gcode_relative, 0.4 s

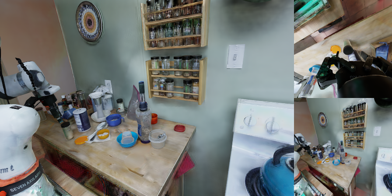R 280 258 139, 18 -8 -98, 42 91 0, 88. Camera -70 -618 519, 77 54 -35, 54 -83 -9

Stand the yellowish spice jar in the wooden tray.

G91 G1 X6.6 Y-3.9 Z-32.6 A0.0 B0.0 C0.0 S85.7
